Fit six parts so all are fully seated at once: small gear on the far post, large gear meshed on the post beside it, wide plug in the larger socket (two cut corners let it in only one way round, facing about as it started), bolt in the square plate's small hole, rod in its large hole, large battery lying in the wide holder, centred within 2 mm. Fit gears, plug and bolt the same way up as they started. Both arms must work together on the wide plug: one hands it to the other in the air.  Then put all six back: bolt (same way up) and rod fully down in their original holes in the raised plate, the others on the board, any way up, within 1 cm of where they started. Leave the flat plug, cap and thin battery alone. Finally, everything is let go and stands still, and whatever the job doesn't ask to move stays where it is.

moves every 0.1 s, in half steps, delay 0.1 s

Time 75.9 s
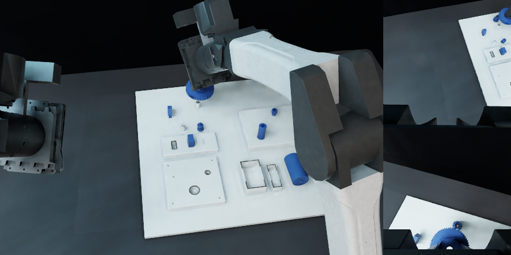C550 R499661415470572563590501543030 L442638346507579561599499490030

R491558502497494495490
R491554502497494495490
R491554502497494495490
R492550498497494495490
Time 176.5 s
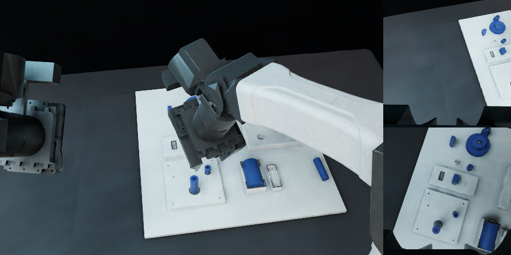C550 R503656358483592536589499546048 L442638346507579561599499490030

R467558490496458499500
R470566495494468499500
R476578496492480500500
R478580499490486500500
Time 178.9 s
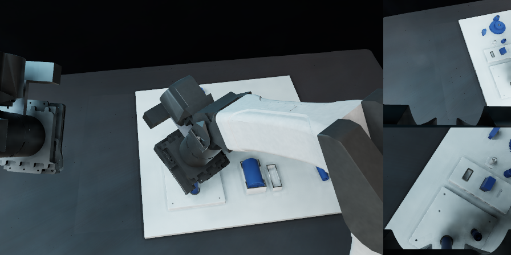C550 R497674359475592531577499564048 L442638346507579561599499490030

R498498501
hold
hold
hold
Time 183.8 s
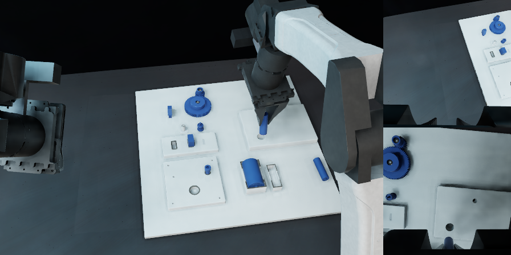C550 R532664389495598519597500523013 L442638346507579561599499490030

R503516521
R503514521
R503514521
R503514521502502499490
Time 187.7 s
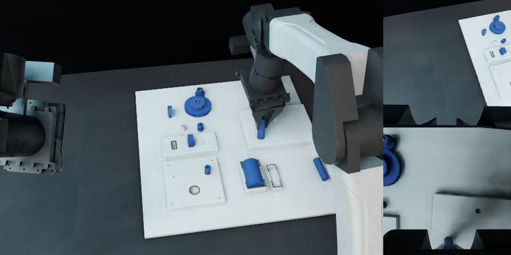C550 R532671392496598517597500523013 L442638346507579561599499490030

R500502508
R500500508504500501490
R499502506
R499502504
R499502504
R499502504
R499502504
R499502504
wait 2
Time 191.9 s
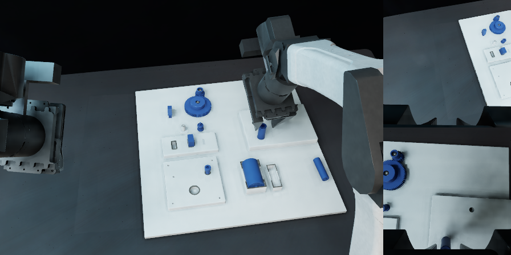C550 R534667392491590542598501521034 L442638346507579561599499490030

R453438449500482498500
R440474432493478496500
R431494428493474496500
R433502426495474497500
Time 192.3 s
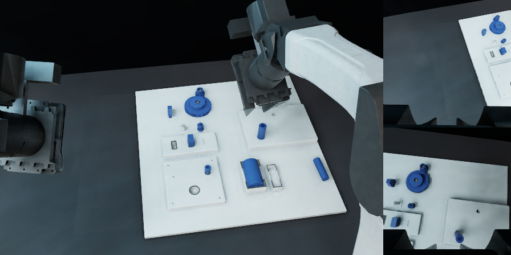C550 R524656388485588545595501530034 L442638346507579561599499490030

R436502431499474496500
R435498435499472496500
R435494437501472496500
R437496436500474498500
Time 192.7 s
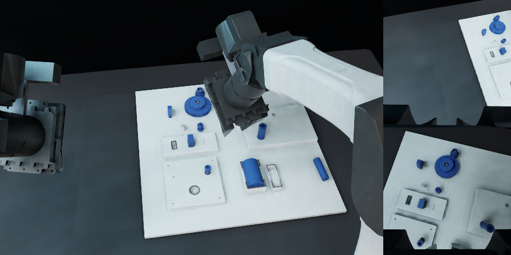C550 R514658378481589541591501542034 L442638346507579561599499490030

R448520442495476495500
R457538455493482494500
R474536473493488494500
R485540492495494495500
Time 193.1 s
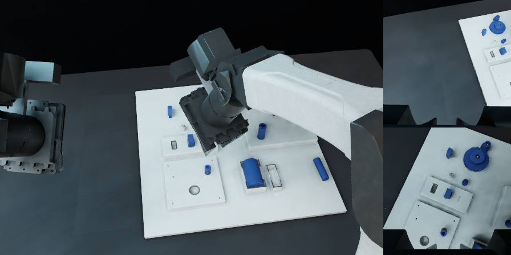C550 R506660369478591535585501552034 L442638346507579561599499490030

R490542506497496495500
R491552510
R491556510
R492544508
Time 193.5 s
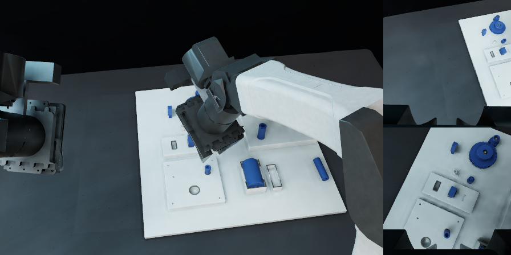C550 R505664368478592534585501553034 L442638346507579561599499490030

R491538510
R491534510
R491538510
R492534506
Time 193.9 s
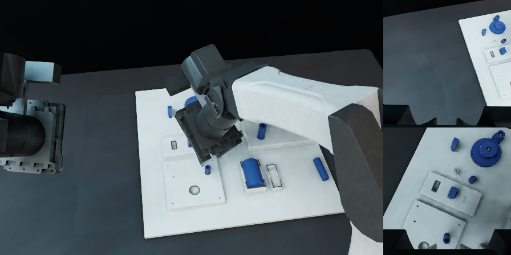C550 R504668369478591534585501553034 L442638346507579561599499490030

R495534505
R495532505502498499500
R495530503
R495530503
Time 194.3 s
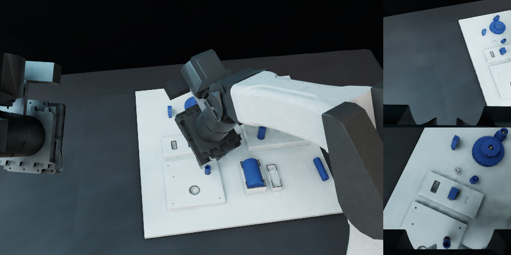C550 R504671369478591534585501553034 L442638346507579561599499490030

R495524503
R495522505
R495524503
R495522503
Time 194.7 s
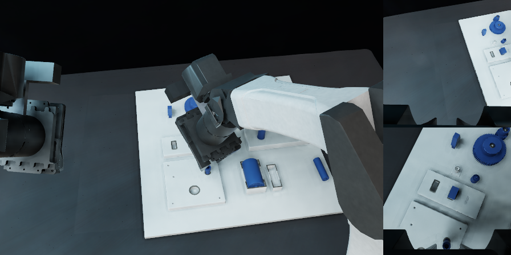C550 R504672369477591535585501553034 L442638346507579561599499490030

R496522501
R498520501
R498522500
R498520500
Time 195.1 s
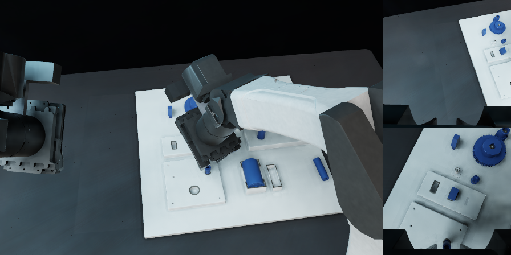C550 R504672370477591535585501553034 L442638346507579561599499490030

R498520500
R499518498
R498510500
hold
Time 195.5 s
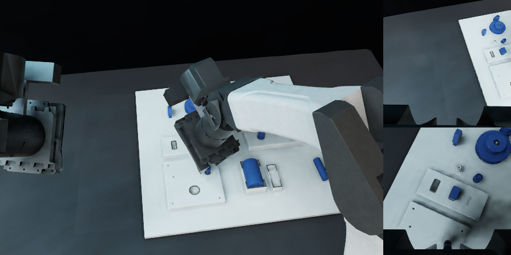C550 R503674369478591534584500554034 L442638346507579561599499490030

hold
R501498504
hold
hold
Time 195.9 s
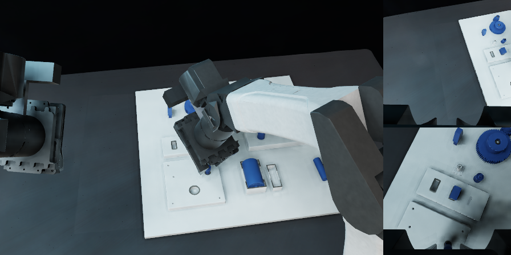C550 R503675369478591534584500554034 L442638346507579561599499490030

hold
R500498500502498500465
R500498502502498500465
R500498500500498500480
R502500500500500500490
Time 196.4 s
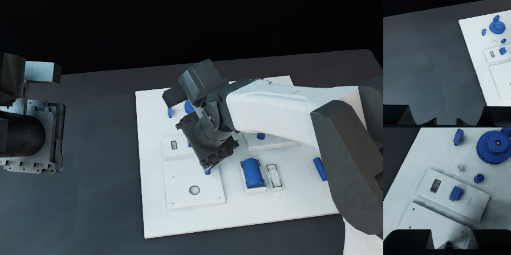C550 R503675369478591534584500554010 L442638346507579561599499490030

R502500500500500500490
R502500500500500500490
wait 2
R496462507505500503490
R493424513511500507490
R494408509509500506490
R496394507509500506490
R497388503509500506490
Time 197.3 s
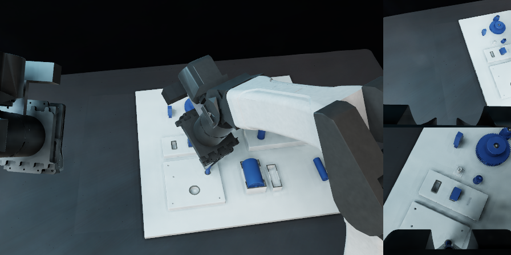C550 R503671370478591535584500554010 L442638346507579561599499490030

R501396496505500503490
R512404493501502502490
R524406495498504501490
R541432516499510506490
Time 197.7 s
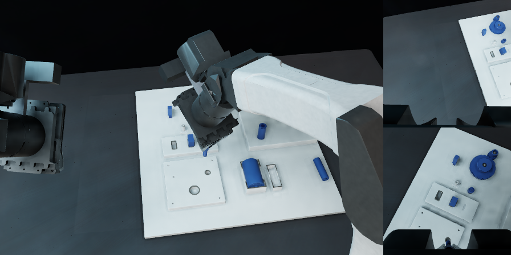C550 R502659372476590537584499555010 L442638346507579561599499490030

R557454536498516510490
R566478549497520514490
R544482537497514514490
R534484537498512516490
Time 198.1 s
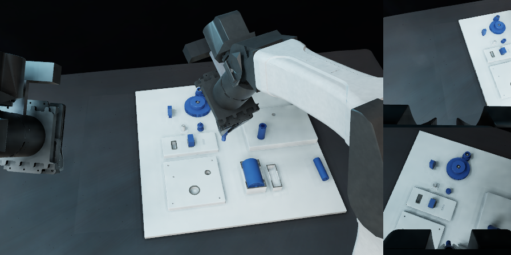C550 R515656379480589540590500544009 L442638346507579561599499490030

R535484543498512518490
R541486553499514522490
R531482549502510519490
R533482551502512519490
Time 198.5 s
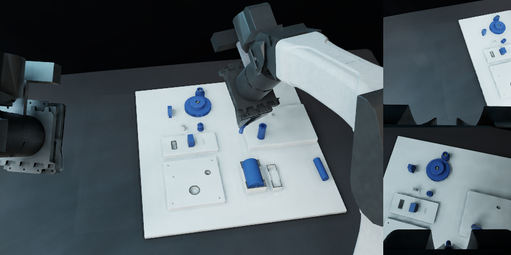C550 R522657384480589540593505536009 L442638346507579561599499490030

R532480555503510521490
R538480565503514523490
R531480551504510519490
R534480554504512519490
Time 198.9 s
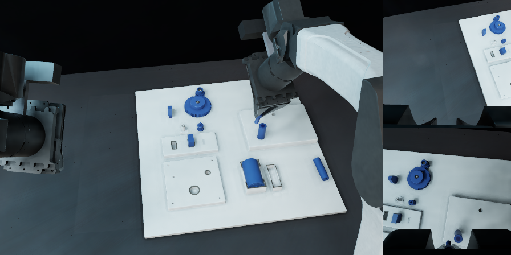C550 R531658391478588541596510528009 L442638346507579561599499490030

R532480555503512521490
R540480565505514524490
R530482548504512519490
R523498542502510517490
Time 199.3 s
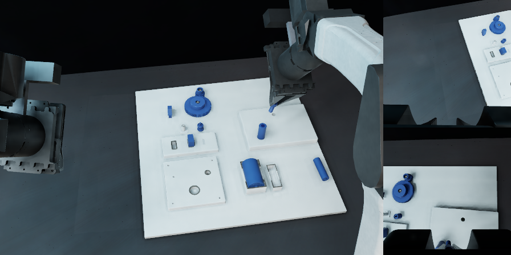C550 R539658399477587544597515520009 L442638346507579561599499490030

R505510540503506515490
R495516546504504515490
R493508537504504515490
R492502533505504514491
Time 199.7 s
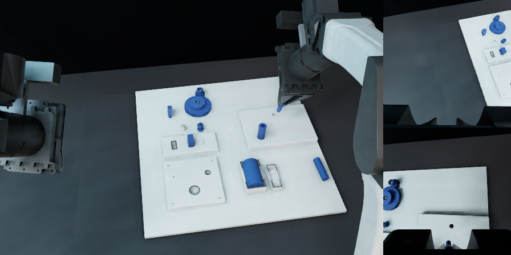C550 R543664402477587543597518517009 L442638346507579561599499490030

R492496531505504512490
R489498530505504512490
R487498528505504512490
R488498524503504511491
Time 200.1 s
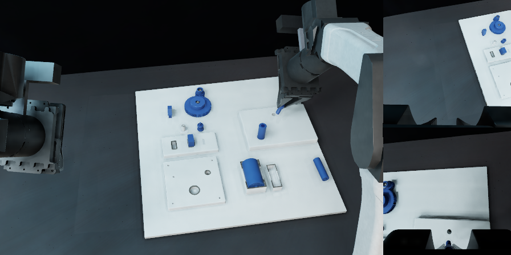C550 R543667404476587543597519516009 L442638346507579561599499490030

R489498520503502511490
R488500518502502511490
R488500514500502510490
R489500512500502510490
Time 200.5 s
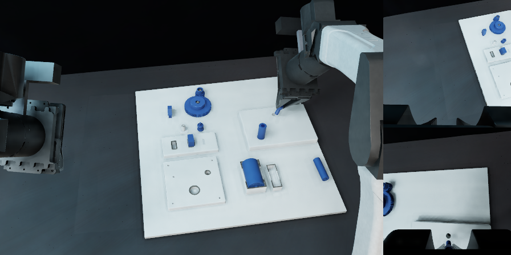C550 R543669405476587543597519516009 L442638346507579561599499490030

R489496512500502510491
R489492512502502511491
R488490514502504511491
R488488514502502511490
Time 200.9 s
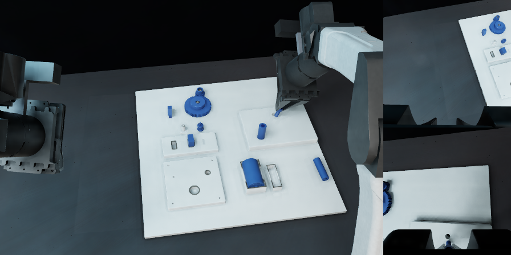C550 R543670405476587542597519516009 L442638346507579561599499490030

R489490512502502511490
R489488512502502511491
R491488512502504509491
R495488511502502507491
R499492506
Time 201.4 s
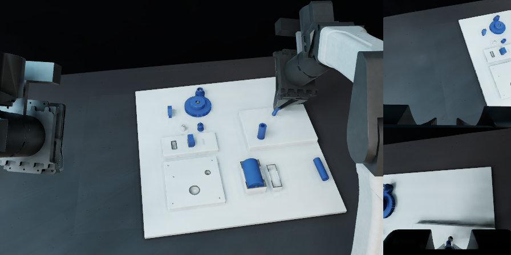C550 R542670406473586543596522515009 L442638346507579561599499490030

hold
hold
hold
hold
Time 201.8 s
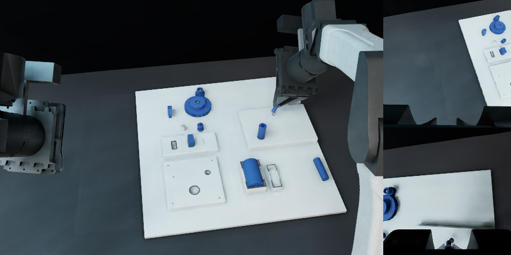C550 R542669407472586544596524515009 L442638346507579561599499490030

R500506500
R502510500
R502514500498500500491
R502514500
R502512500
R502508500
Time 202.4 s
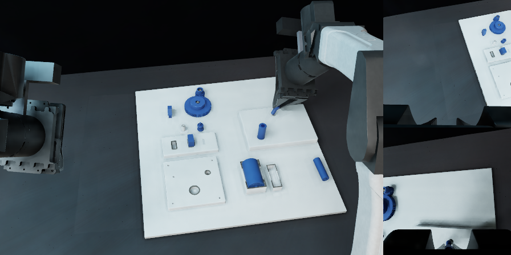C550 R542671407472586543596524514009 L442638346507579561599499490030

R502506500
R502506499
R500506498
R501506496
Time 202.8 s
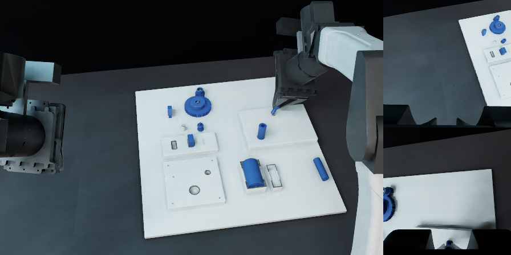C550 R542671408472586543596524514009 L442638346507579561599499490030

R501506496
R501506496
R501506494
R501506494
R501506494
R501506494
R501506494
R501506494
R501504496
hold
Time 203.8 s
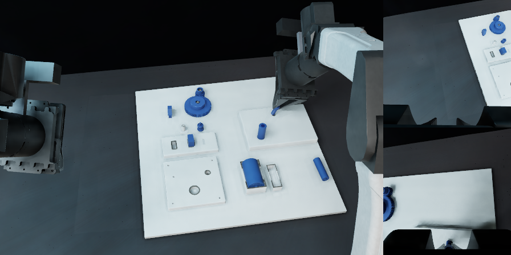C550 R542671407472586543596524514009 L442638346507579561599499490030

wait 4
R504502501498502500491
R508502500
R512502501
R516502502498504500491
R512500501
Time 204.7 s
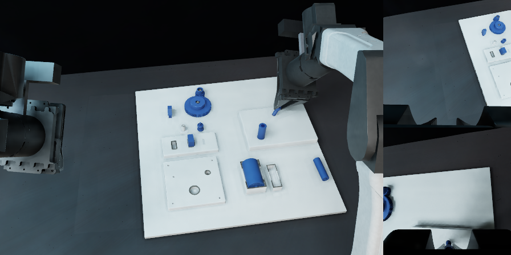C550 R543672407472586543596524514009 L442638346507579561599499490030

R512502501
R508504502
R504506501499502498491
R500506500
R496506499497500497491
R496506499
R498506500
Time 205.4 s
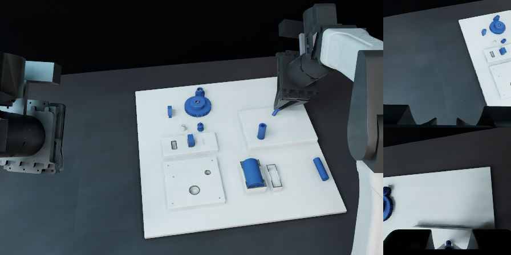C550 R543672407471586543596525514009 L442638346507579561599499490030

hold
hold
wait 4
R502502500500502492491
R500502500501502486491
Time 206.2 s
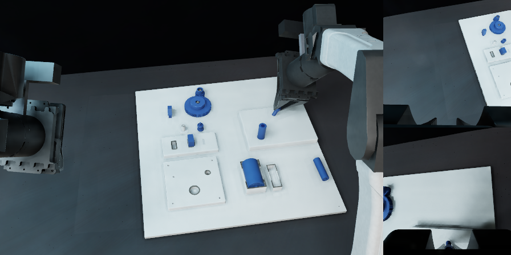C550 R543672407471586542596525514009 L442638346507579561599499490030

R498502500502502476491
R496504499502502467491
R496504499503502462491
R497504497505502462491
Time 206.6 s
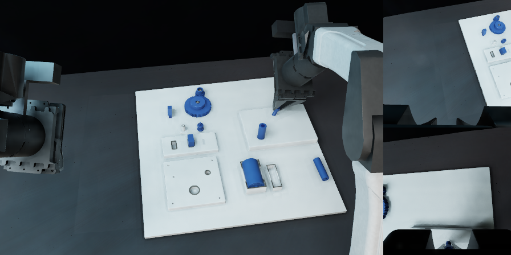C550 R542672407480588542598516513009 L442638346507579561599499490030

R497508497503500470491
R501508496501500480491
R503510497501500488491
R501512496499498494491
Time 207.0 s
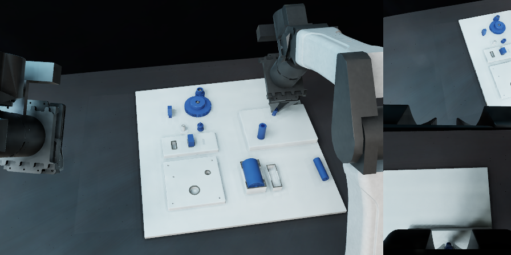C550 R542674407493590543599502512009 L442638346507579561599499490030

R501506496
R501504496
R501502496
R501504496
R501502496
R501502496
R501504496
R501502496
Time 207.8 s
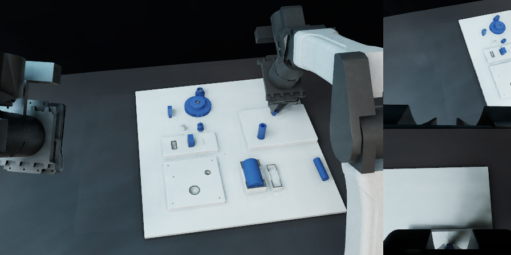C550 R542674407494590542599500513009 L442638346507579561599499490030

R501502496
R501502496
R501502496
R501502496
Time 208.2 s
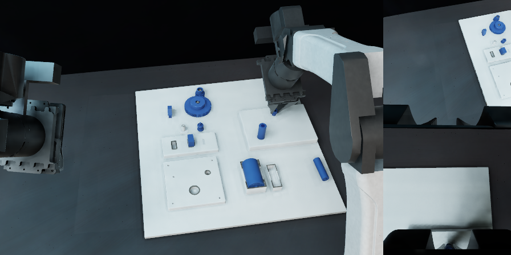C550 R542674407495590543599500513009 L442638346507579561599499490030

R501502496
R501500496
R501496496
R501496496500500500521
R501496496500500500521
R501496496500500500519
R498488501
R499486504
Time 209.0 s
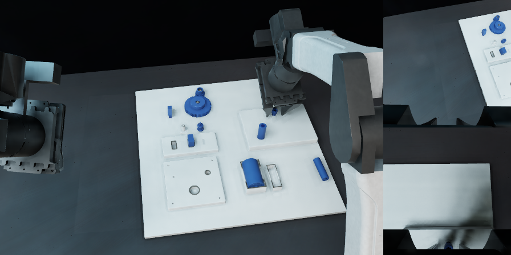C550 R542676406495591541599499514030 L442638346507579561599499490030

R501486504
R501488504
R499488504
R497440512508500502500
R496394517514500503500
R495370511514498503500
R497356505512494501500
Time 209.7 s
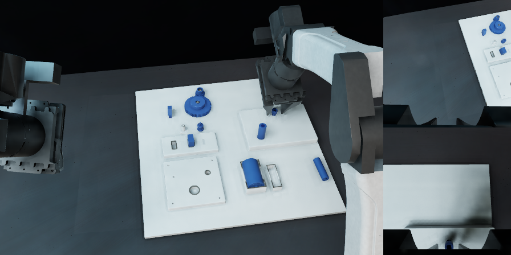C550 R542672407495591541599499514030 L442638346507579561599499490030

R493384480507480498500
R489422458497468495500
R486460439490456491500
R479480435488450491500
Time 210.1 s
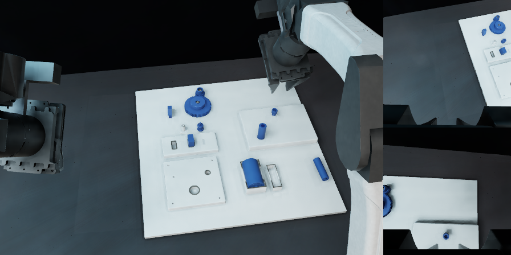C550 R543657406495589544597494523030 L442638346507579561599499490030

R471486433487444493523
R469488431487442495523
R469486433489442495527
R470486435489442495512
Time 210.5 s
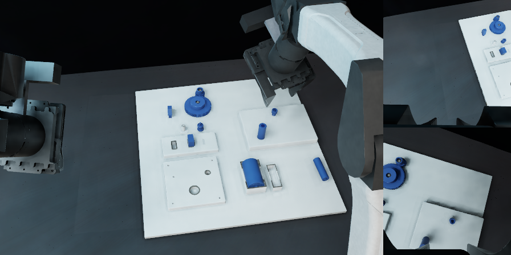C550 R540657399491592538589491544057 L442638346507579561599499490030

R470486435489442495514
R470486435491442496500
R473486434491442496500
R473486434489442495500
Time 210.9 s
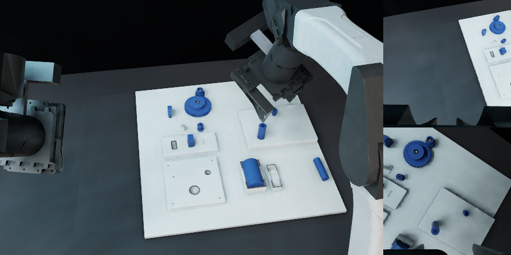C550 R537658390486595529572490569072 L442638346507579561599499490030

R474486436491444496500
R474488436491444496500
R475488434489444495500
R474486436489444495500
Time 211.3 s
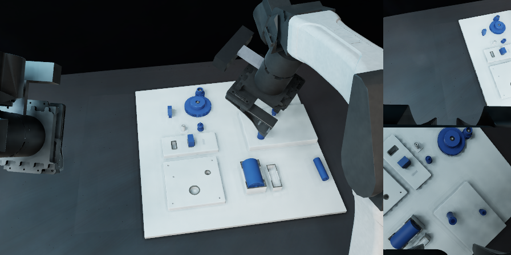C550 R535657384485597521554490584072 L442638346507579561599499490030

R476486437489444495500
R477488435488444497500
R477488433488444497500
R477488435488444497500
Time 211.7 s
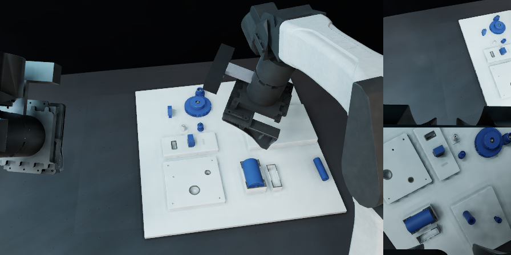C550 R532657376486598512526492596072 L442638346507579561599499490030

R477490435489444495500
R477490435489446495500
R477510451489450495500
R476524470490458498500
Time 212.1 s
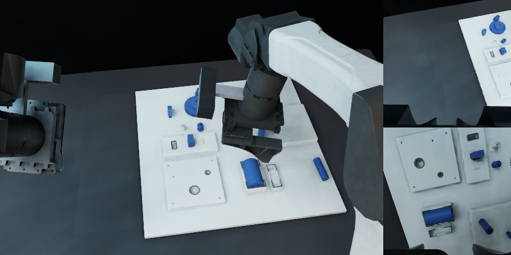C550 R528657368489599503500497600072 L442638346507579561599499490030

R481526485492468498500
R487530495494480501500
R487536501494490501500
R489542502494494501500
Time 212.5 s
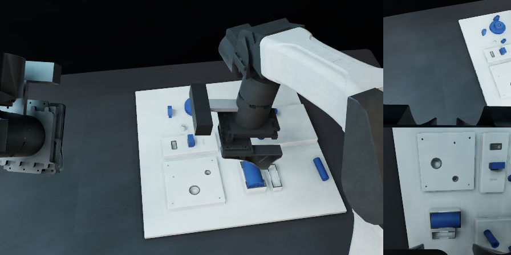C550 R527660367490599500488499599072 L442638346507579561599499490030

R488538505496496501500
R488532505
R488528505
R489528503
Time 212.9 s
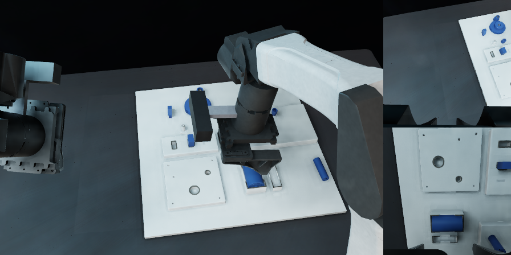C550 R527663367491600498487501599072 L442638346507579561599499490030

R490528500497498503500
R491526496495498503500
R490524498
R490522500
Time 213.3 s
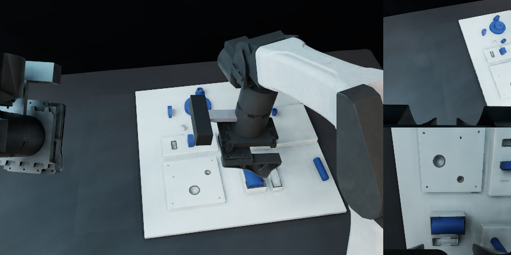C550 R527665366491600498487501599072 L442638346507579561599499490030

R489520502
R489518502
R490516500
R490518500
